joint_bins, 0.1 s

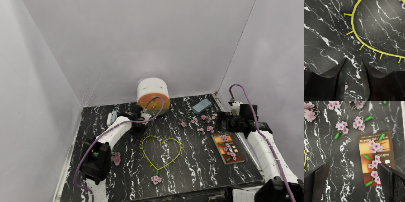R joints -15 73 65 -38 -10 -3, 331 -364 206, 70 -1 -72, -10 -99 -8, 89. L joints -24 113 92 -52 6 14, 371 123 99, 23 -23 -95, -64 -77 4, 24. Camera -93 58 892, 69 -4 -72, -8 -100 -3

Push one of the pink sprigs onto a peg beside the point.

127 128 128 129 127 127 255 126 129 127 127 122 103 68
